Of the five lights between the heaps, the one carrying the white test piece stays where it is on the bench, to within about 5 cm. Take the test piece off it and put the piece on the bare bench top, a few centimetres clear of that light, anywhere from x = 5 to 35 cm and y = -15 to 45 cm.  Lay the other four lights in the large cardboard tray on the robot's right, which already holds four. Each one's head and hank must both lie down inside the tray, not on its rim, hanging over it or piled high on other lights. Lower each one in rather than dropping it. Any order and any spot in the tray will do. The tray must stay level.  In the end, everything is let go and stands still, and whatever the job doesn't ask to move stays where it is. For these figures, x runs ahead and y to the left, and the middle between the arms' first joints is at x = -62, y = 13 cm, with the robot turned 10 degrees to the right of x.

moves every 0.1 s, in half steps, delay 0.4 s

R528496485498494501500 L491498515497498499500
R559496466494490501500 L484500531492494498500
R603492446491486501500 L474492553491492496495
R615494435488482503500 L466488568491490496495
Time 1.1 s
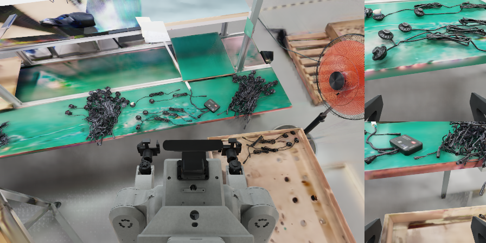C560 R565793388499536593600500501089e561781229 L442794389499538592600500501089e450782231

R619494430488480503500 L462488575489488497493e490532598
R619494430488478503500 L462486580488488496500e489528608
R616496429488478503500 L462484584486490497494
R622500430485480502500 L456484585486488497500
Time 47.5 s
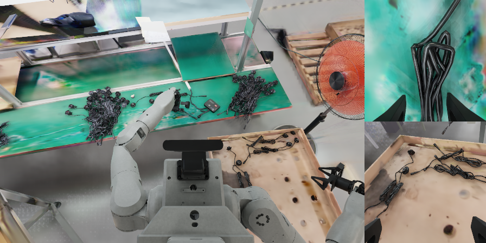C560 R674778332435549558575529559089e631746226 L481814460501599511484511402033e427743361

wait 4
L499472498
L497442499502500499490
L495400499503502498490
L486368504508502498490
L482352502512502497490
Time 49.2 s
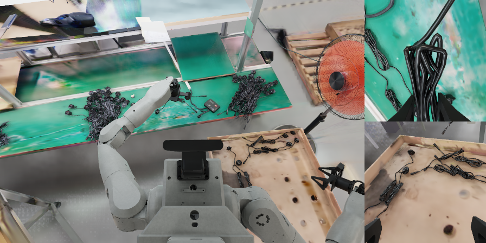C560 R674778332435549558575529559089e631746226 L482771452505598519475520405024e408730362

L489482502
L496496500
hold
hold
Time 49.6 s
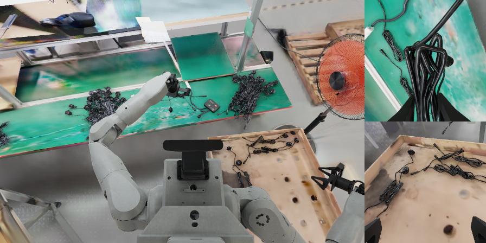C560 R674778332435549558575529559089e631746226 L482753448508596525471526408024e401722362

hold
hold
hold
hold
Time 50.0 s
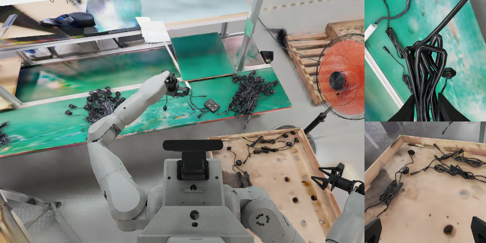C560 R674778332435549558575529559089e631746226 L481751448508596526471527408024e400721361

L521504480500506500490
L543510459500512500490
L571518433502520499490
L588524418502524499490e505506501
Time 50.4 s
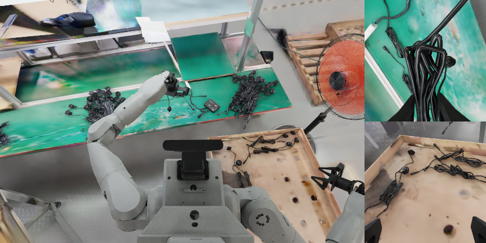C560 R674778332435549558575529559089e631746226 L481751448508596526471527408024e400721361

L600526406502528499490e513504506
L602518407502530499490
L602506414503528498490
L603514411503528498490
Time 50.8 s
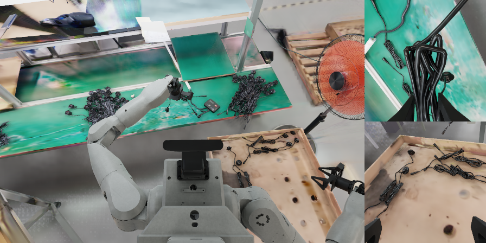C560 R674778332435549558575529559089e631746226 L489753440511596526463528411024e400723361

L603522409502528499490
L603524404502528499490e545512517
L603524409502530499490e552508520
L602520410502530499490
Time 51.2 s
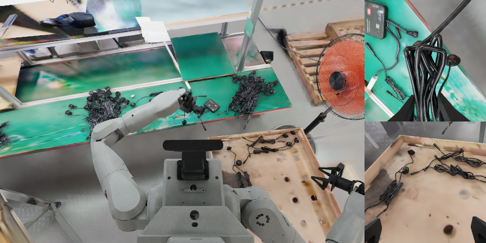C560 R674778332435549558575529559089e631746226 L506757424516596524449529419024e403724362

L606520416502532499490
L608528415502534499490
L609542417501538502490
L605550419498538504490
